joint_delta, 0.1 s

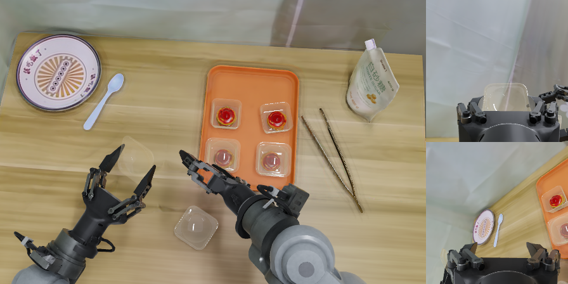R joints -59 50 -3 128 105 -11 45, 430 5 213, 62 57 -54, -6 -65 -76, 89. L joints 89 -58 -18 -111 -37 -21 15, 415 112 255, 84 -50 18, -54 -80 27, 78. Camera 154 -38 1223, 30 2 -96, 5 -100 0

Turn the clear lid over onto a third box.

R472476590494675473429501 L420494516565408417640498
